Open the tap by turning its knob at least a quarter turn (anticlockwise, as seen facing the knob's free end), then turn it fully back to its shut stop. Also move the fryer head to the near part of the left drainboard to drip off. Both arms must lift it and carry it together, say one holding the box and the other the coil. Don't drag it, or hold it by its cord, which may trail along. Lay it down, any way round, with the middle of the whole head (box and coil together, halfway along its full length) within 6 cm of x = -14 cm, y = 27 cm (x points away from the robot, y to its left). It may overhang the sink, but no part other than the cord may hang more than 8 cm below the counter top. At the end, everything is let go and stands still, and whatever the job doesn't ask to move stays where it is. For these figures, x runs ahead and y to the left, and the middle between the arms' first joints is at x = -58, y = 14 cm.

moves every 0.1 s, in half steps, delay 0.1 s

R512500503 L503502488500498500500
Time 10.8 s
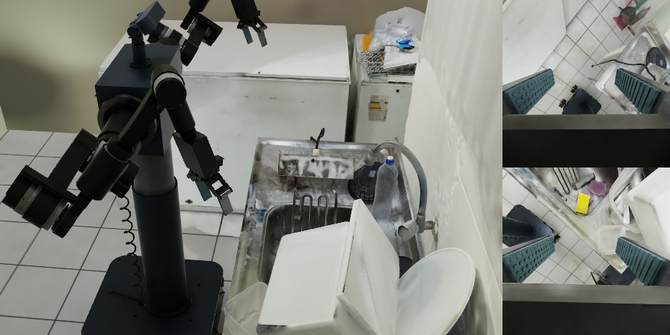C534 R481715523529596498556482419085 L508713767532595496555478419086

R519502506501498498500 L506504481498494499500
R522504505499496497500 L506506476497492501500
R522504505 L506506476497492501500
R521504507501498498500 L507506475498494499500
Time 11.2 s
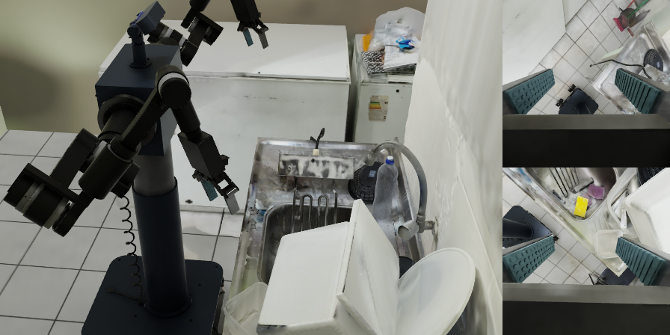C534 R486715524531595498557480420085 L509714762532595495558476422086

R521504507 L507506475498494499500
R524502506501498498500 L506506476497492501500
R524502506499496497500 L507506475497492501500
R512504503 L504504485
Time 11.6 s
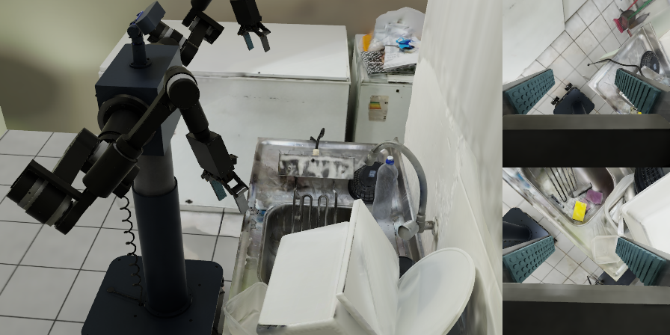C534 R491716525533594498558478422085 L510716756532595495562475426086

R511504505501500498481 L506504487500496500500
R519502506501498498481 L506504481500494500500
R522502505501498498486 L506506476498494499500
R522504505501498498500 L507506475498492499500
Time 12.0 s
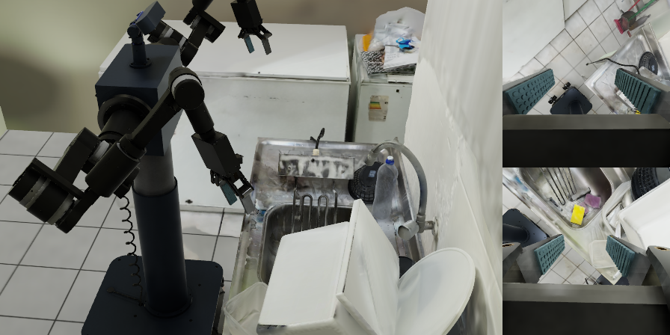C534 R495716526535594499559477422061 L511717752532594495565474428086

R521504507501498498505 L508506475497492501500
R523504508499498497500 L508506475497494501500
R524504506 L506506476498494499500
R522504505501498498500 L506506476500494500500
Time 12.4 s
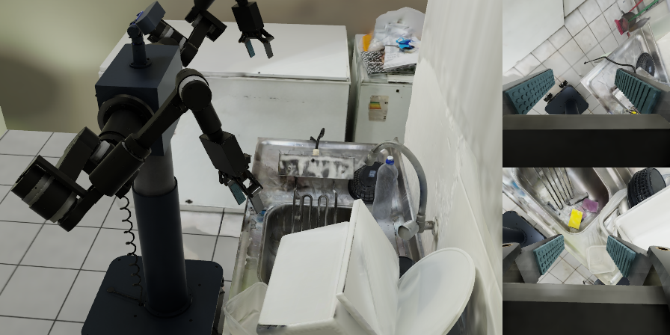C534 R501716527537593499559475423064 L512718746533594495568473432086

R511502505 L506502487
R512502503500498500500 L506502485498496499500
R520504504501498498500 L507504479498492499500
R523504508501498498500 L507506475497492501500
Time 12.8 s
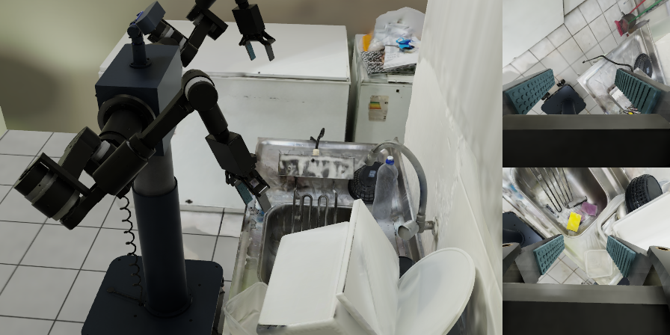C534 R506717528539592500560474424064 L513719741532594495571472436086

R521504507499498497500 L507506475497494501500
R522504505 L508506477498494499500
R522504505501498498500 L508506477498492499500
R521504507501496498500 L507506475498492499500
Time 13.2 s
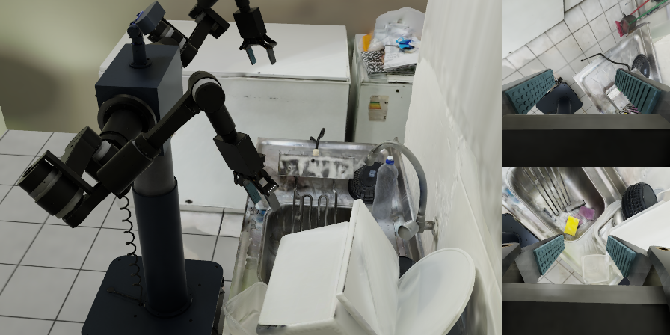C534 R511717529541591500561472425064 L514720736532594495574471439086

R521502507501496498500 L507506475500494500500
R512502503 L506502487
R514504504500500500500 L506502485497496501500
R519504506499498497500 L507504479497492501500
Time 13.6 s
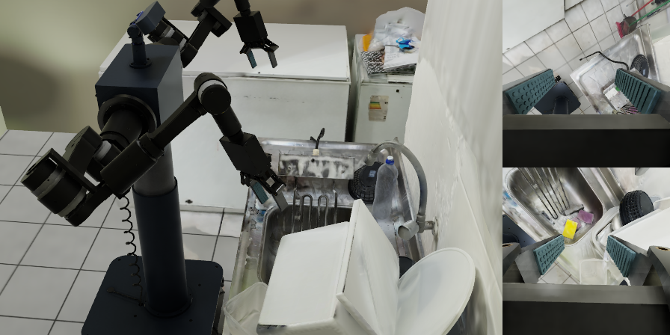C534 R516718530543590500562471427064 L515721731532595495577471443086

R521504507 L508506477498492499500
R522504505501498498500 L507506475498494499500
R524504506 L507506475498494499500
R524504506501498498500 L509506473498494499500
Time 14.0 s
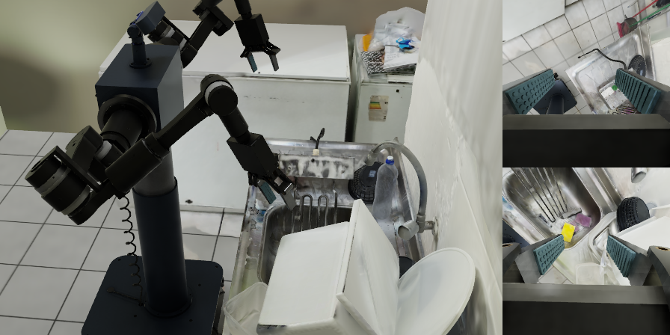C534 R520718531545589500562469428064 L515722726533594495579470447086

R524504506499498497500 L508506475497494501500
R522504505499498497500 L508506475497492501500
R511502505 L506502485
R512502503 L506502485500496500500
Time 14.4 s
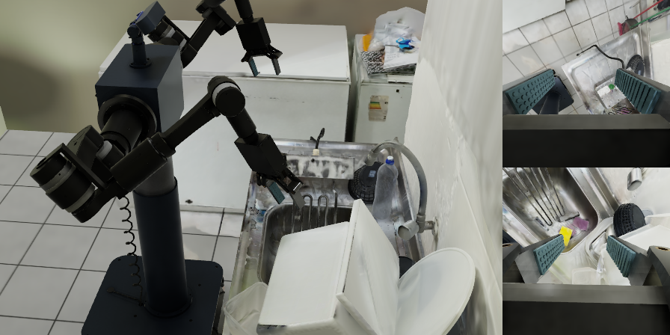C534 R525718532547588500562467429064 L516723721532595495581470450086

R520504504501498498500 L507504479498494499500
R524504506 L507506475498494499500
R523504503501498498500 L507506475498494499500
R522504505 L509506473498492499500
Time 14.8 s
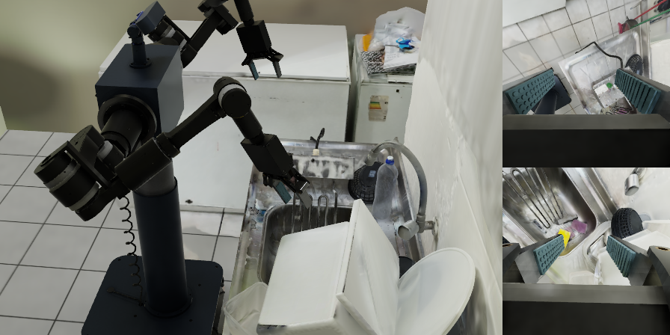C534 R530719533549587501563466430064 L517724715532595495583469454086

R522506505501498498500 L508504475498492499500
R522506505499496497500 L508504475498494499500
R523504503 L508506475497494501500
R512502503 L506504485
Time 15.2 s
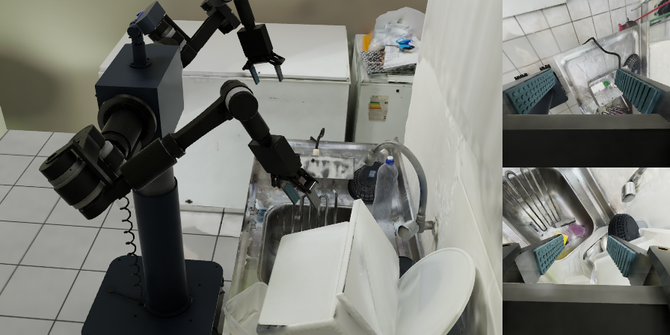C534 R536719534550586501563464432064 L518726710532595494586468459086

R514504504501498498500 L506502485500496500500
R520504504 L507504479498492499500
R523506503501500498500 L507506473498492499500
R523506503501498498500 L509506473498494499500
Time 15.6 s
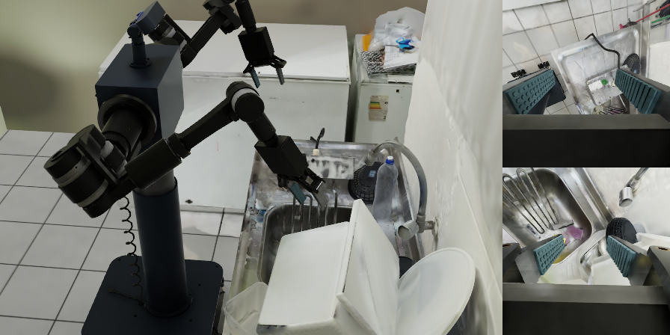C534 R541720535552585502564463432064 L519727704532595495588468464086

R523506503 L508506475498494499500
R523504503501498498500 L508504475498492499500
R523504503 L509504473498494499500
R523506503501498498500 L508506475498494499500
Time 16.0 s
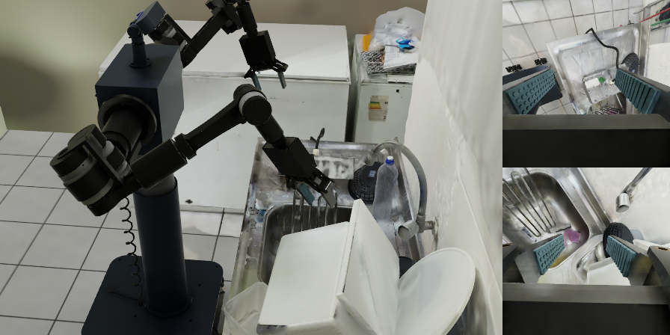C534 R546720535554584503564462433064 L520728699532594495589468468086

R512504503 L506504485
R513504501 L506502485500496500500
R520506500500500500500 L508504477497494501500
R523506501499498497500 L507506475497494501500
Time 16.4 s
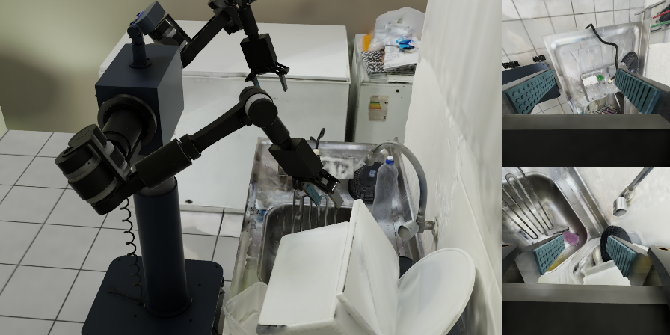C534 R551721535555583503564460434064 L521729694532595495590468472086

R523506501 L508506475498492499500
R521506502501498498500 L509506473498492499500
R523506503 L509506473498494499500
R523506501501498498500 L509506473498494499500
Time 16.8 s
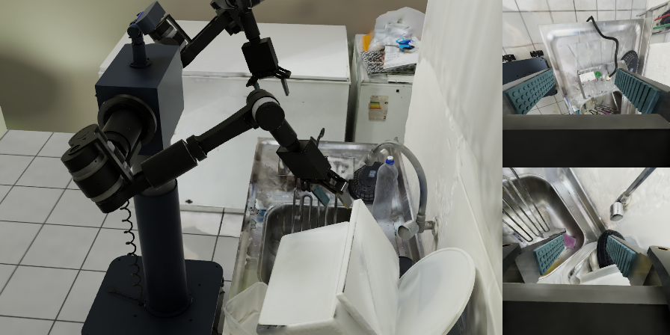C534 R555722536556582504564459435064 L522730689532594495592467477086

R523506501 L507504473498492499500
R513504501 L506502485
R513504501 L506504485500496500500
R520506498501498498500 L508504477497494501500
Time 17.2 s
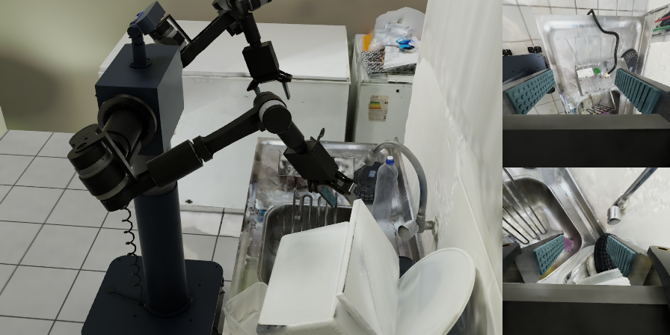C534 R560722536557582504564458436064 L523731685533594495592467481086

R522508499 L507506475498494499500
R522508499 L508506475498494499500
R522506499500500500500 L509506473498494499500
R522506499499498497500 L509504473498492499500
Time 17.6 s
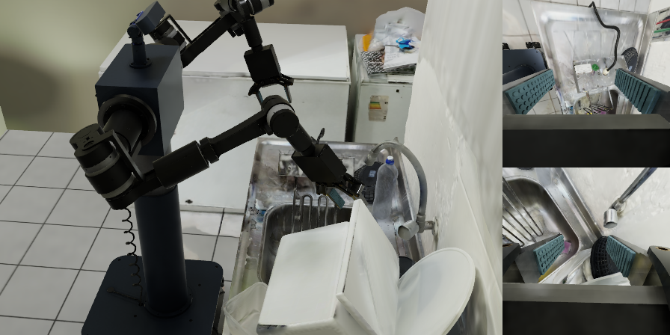C534 R565723535559581505564457437064 L524732679532594495593467486086

R522508499 L509504473498492499500
R522508499 L509506473497494501500
R513506499 L506504485
R512506498500498500500 L506504485498494499500
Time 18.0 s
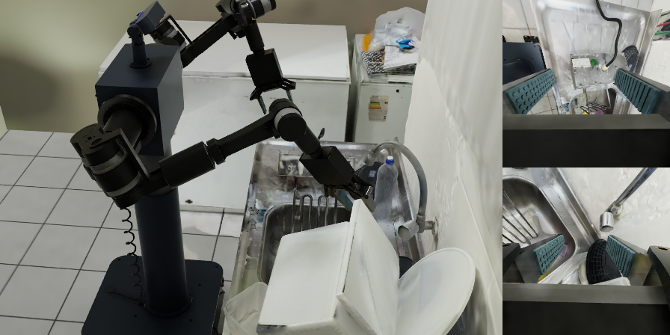C534 R570724535560580505565456438064 L525733674532595494594467491086

R519506495 L508504477498492499500
R521508496 L507504475498494499500
R523508497503500499500 L508506475498494499500
R523508497 L509506473498494499500
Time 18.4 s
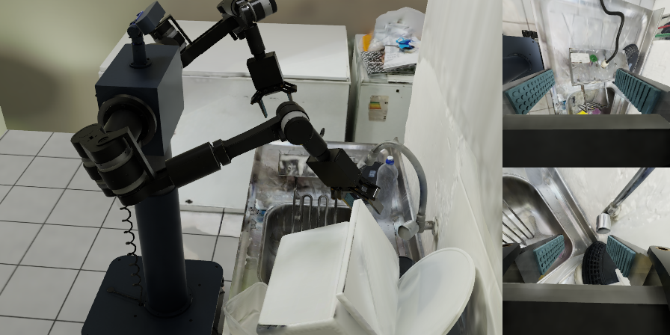C534 R575725534560579505565455438064 L526734669532594495594467495086

R522508494500500500500 L509506473498492499500
R521508496500498500500 L507506473498492499500
R521508496 L508506475498494499500
R512506498 L506502485
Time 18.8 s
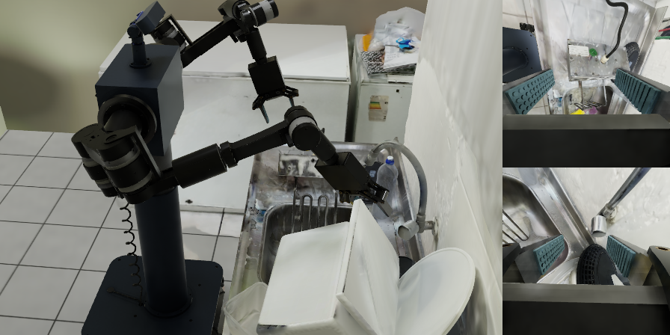C534 R580727533561579505565454439064 L527735663533594495594467500086

R511506500501500498500 L506502487498496499500
R514506497 L507504483498494499500
R515506496 L508504482498494499500
R514506497 L507502483
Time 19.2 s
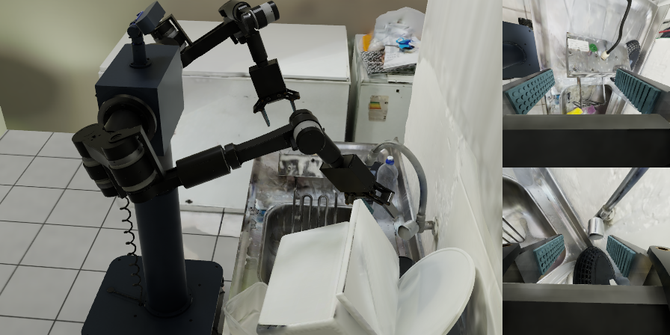C534 R584727532562578505564453439064 L527736660533594494594467504086

R512506498 L506502485500496500500
R510504498500498500500 L506504487
R509504499 L506504487498496499500
R507504499 L507502490
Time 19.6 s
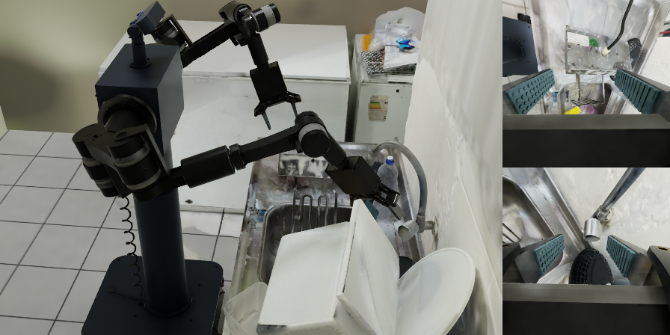C534 R586728532562578506565453440064 L528737657533594495594467506086

R507504499 L506502492500496500500
R506504501 L506500492
R504504500 L506500492
R503502499 L504502495498498499500
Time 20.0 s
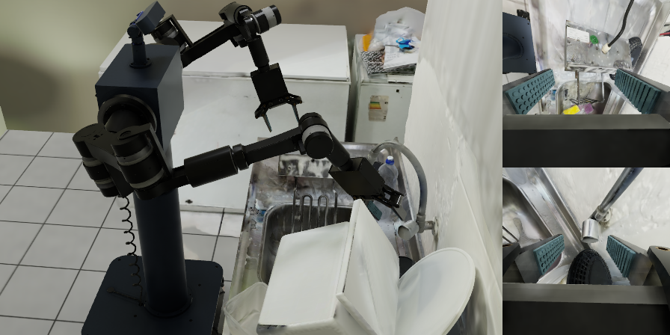C534 R588729531562578506565453440064 L528737654533594495594468508086

R503504499 L504502495
R504504500 L504502495
R503502499 L506500496500496500500
R502502501 L506500496
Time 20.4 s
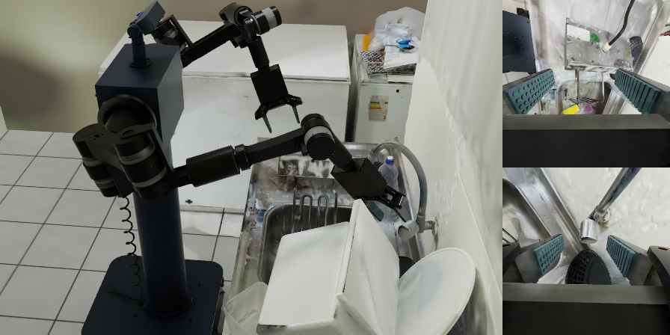C534 R589729531562578506565453440064 L529737653533594494594468509086

R502504501501500498500 L503500497
R503502499 L503500497
R501502498 L506500496
R501502498 L506502496
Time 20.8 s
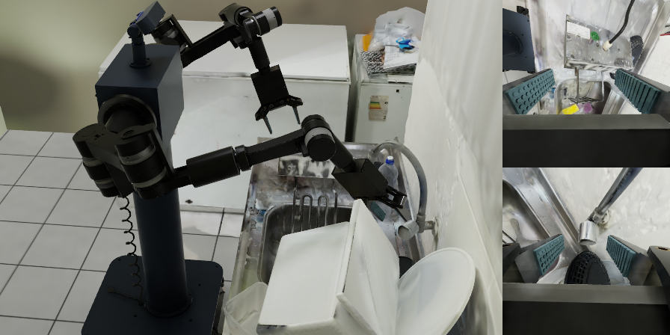C534 R590729531563577506564452440064 L529738652533594494594468510086

R501504498 L503502497498498499500
R502504501 L503500497
R502502501 L505500498
R503502499 L503500497500498500500
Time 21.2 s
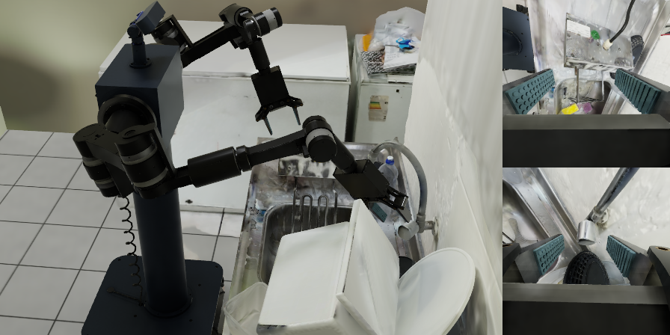C534 R591729531563577506564452440064 L529738651533594494594468510086

L504500495
L505500498
L504500502
hold
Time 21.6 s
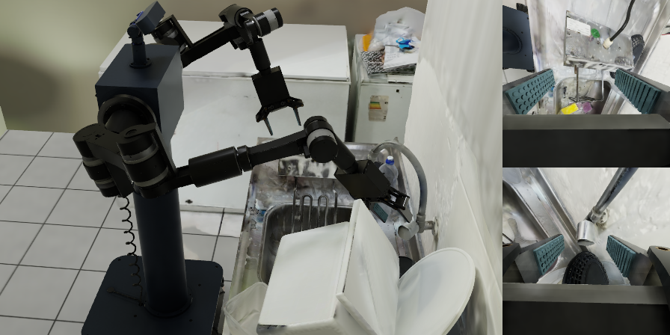C534 R592730531563577506564452440064 L529738651533594494594468511086

L504500502
L504500502
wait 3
R506508501
R513516501
R513518501
R511516500
R511516500
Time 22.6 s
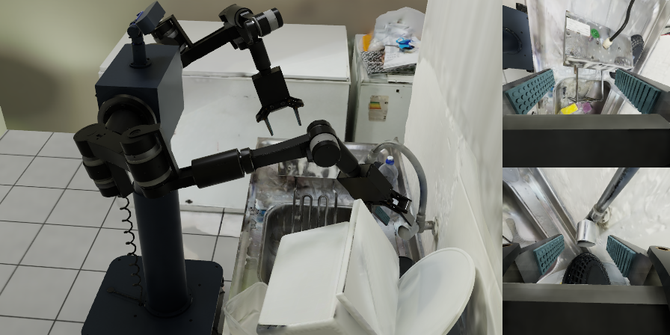C534 R594733531563578506564452440064 L529738651533594494594468511086

R510514502
R506510501
R506508501
R506510501500498500500
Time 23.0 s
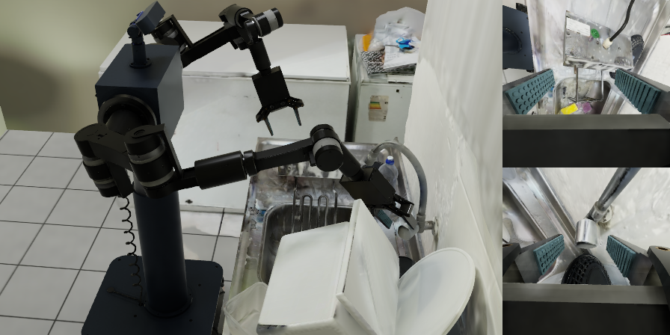C534 R595735531563578506564452440064 L529738651533594494594468511086

R506510501
R506508501
R506506501
R504506500
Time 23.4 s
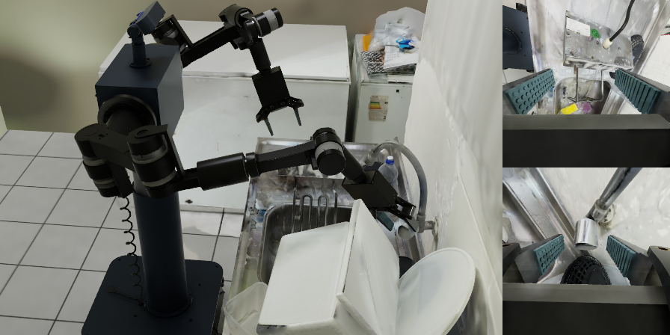C534 R597737531563578506565452441064 L529738651533594494594468511086

R504506502
R504504502
R503504499
R502504501
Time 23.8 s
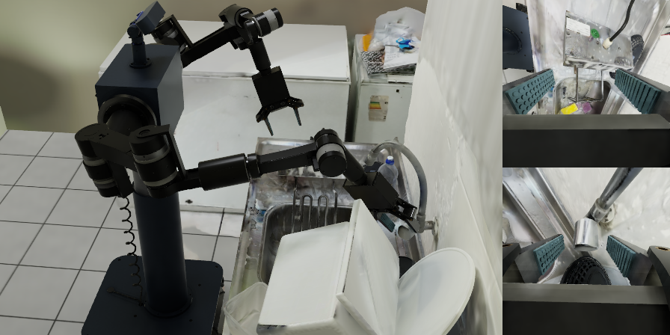C534 R598738531563578506565452441064 L529738651533594494594468511086

R502506501
R504504500
R504504502
R502504501
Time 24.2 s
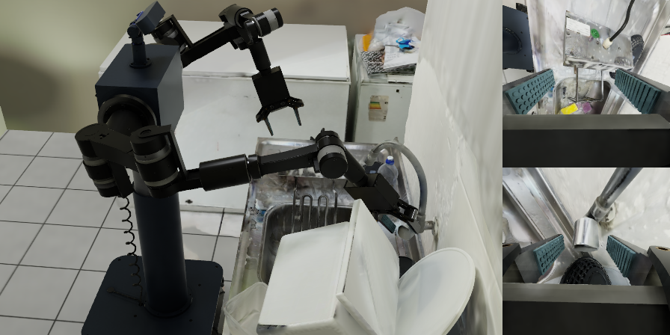C534 R598739531563578506565452441064 L529738651533594494594468511086

R503504499
R503504499
R504504502
R504504502
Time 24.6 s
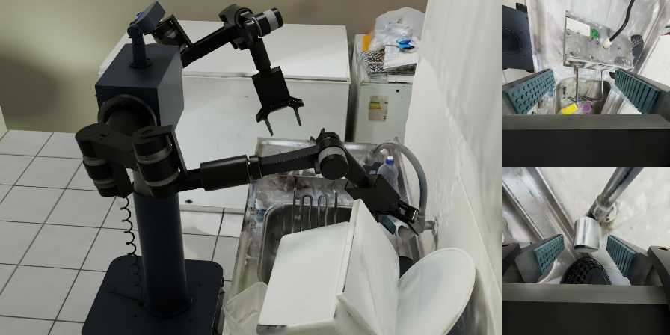C534 R599739531563578506565452441064 L529738651533594494594468511086

R502504501
hold
R500500500502500501495
R500500500502500501495
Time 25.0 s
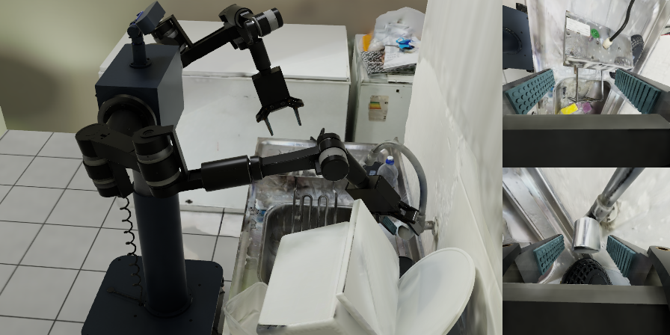C534 R599740531563578507565453440064 L529738651533594494594468511086

R500500500500500500495
R500500500500500500490
R500500500500500500490
R500500500500500500490
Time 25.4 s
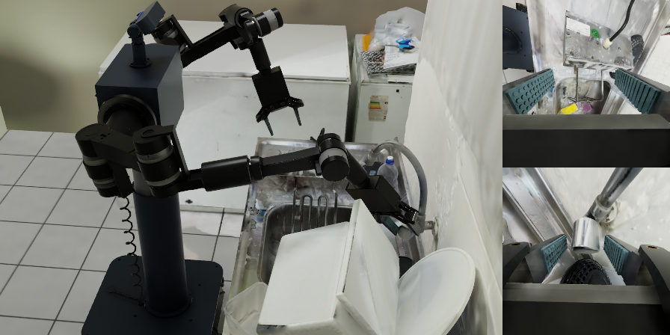C534 R599740531563578507565453440048 L529738651533594494594468511086

R500500500500500500490
R500500500500500500490
R500500500500500500490
R500500500500500500490
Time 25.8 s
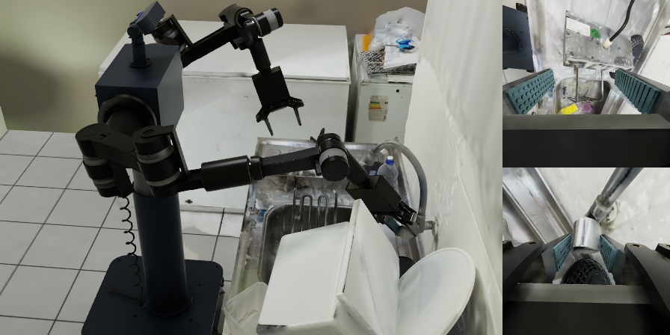C534 R599740531563578507565453440042 L529738651533594494594468511086

R500500500500500500495
R500500500500500500495
R500500500500500500495
R500500500500500500505
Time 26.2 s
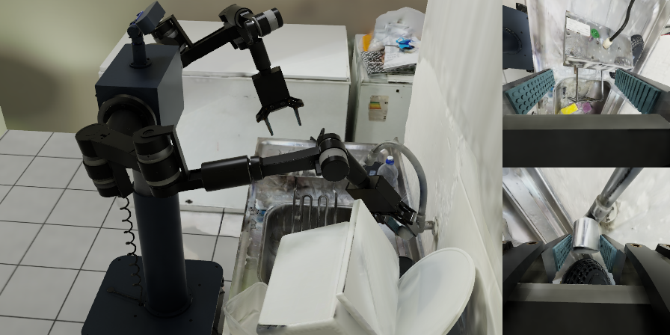C534 R599740531563578507565453440042 L529738651533594494594468511086

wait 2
R501500498495500496500
R501500498491500492500
R500500496486500487500
R501500498480498485500
R502498496474498480500
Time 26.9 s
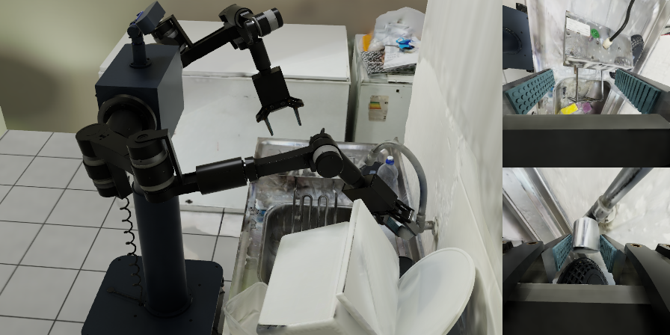C534 R599740531569572499561442446042 L529738651533594494594468511086

R502498494473500477500
R501498498472498475500
R500498496472498475500
R501498498471498477500
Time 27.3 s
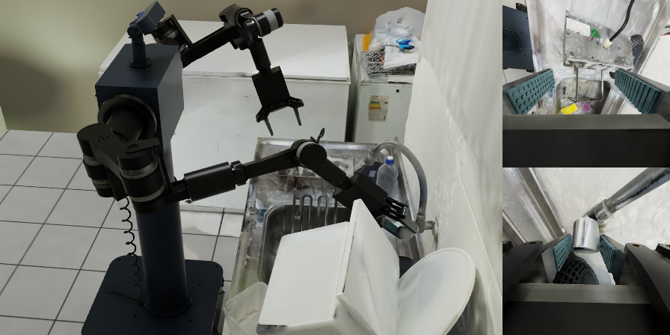C534 R599740531581557486549422461042 L529738651533594494594468511086

R502500496473500477500
R501498498471498477500
R501500498469498476500
R500500500470500474500
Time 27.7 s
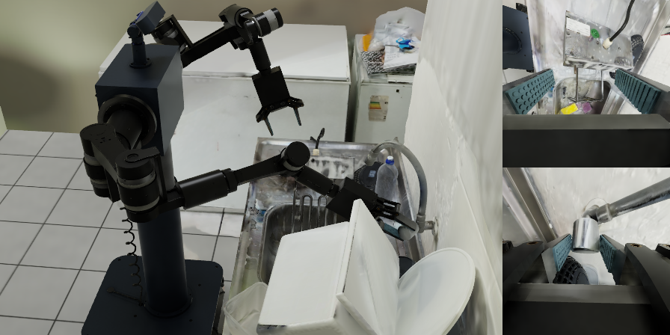C534 R600739530590538477533408478042 L529738651533594494594468511086

R500498500472500475500
R500500500471500477500
R500500500472500475500
R500498500472500475500
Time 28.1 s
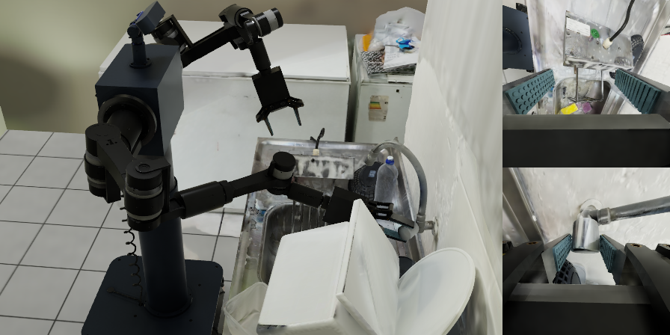C534 R600739530595512471513401500042 L529738651533594494594468511086

R499498502472500475500
R499500502474500476500
R500500504472500475500
R499498502472500475500
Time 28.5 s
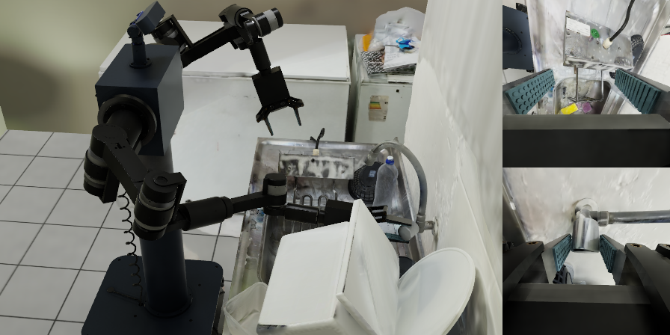C534 R600739530595488471494402519042 L529738651533594494594468511086

R499500502472500475500
R499500506472500473500
R499498506472500473500
R498498506475500476500
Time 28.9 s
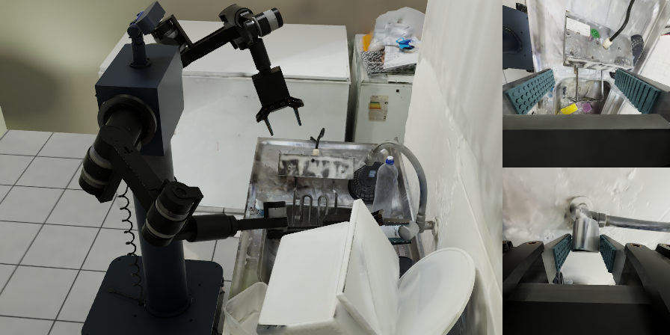C534 R600738530590465475475410537042 L529738651533594494594468511086

R499498506480498481500
R499498506485498485500
R498500506488500488500
R498498504494500493500
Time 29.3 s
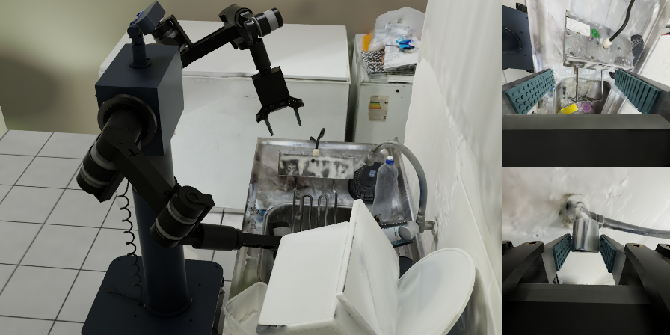C534 R600738530586453480466418545042 L529738651533594494594468511086

R500498504
hold
hold
R499498502503500503500
R499498502507500509500
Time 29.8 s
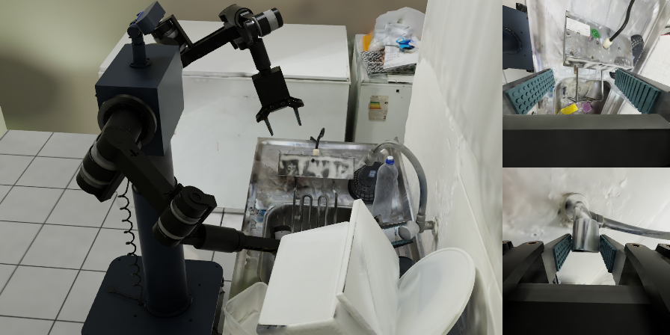C534 R600738530586454479467417545042 L529738651533594494594468511086

R502500501513500514500
R501500498516500518500
R501500498520500524500
R501498498524498526500
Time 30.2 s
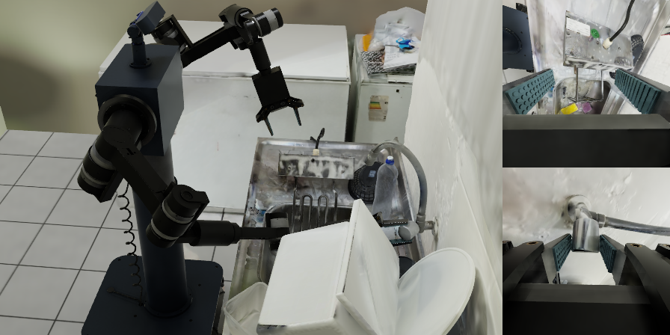C534 R600739530592472474481407532042 L529738651533594494594468511086

R501500498526498524500
R501498498526500524500
R500496500526498524500
R501502498528498525500
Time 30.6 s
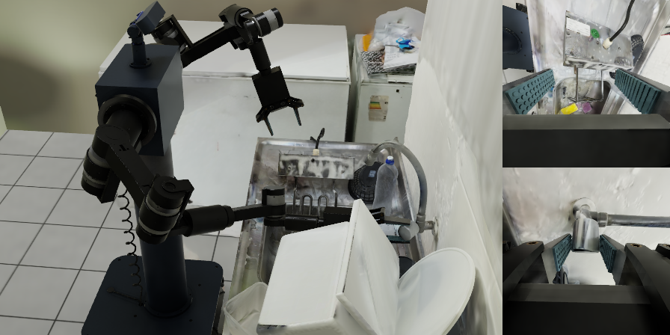C534 R600739530596495472499401514042 L529738651533594494594468511086

R500498500528498525500
R500496500528498525500
R502498501526498524500
R500498500527498523500
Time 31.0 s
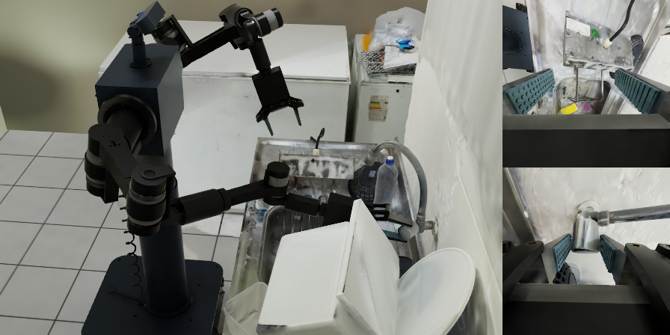C534 R600739531595519474518402495042 L529738651533594494594468511086

R499494502527500523500
R499498502529500523500
R502496501529500523500
R502498501529500523500
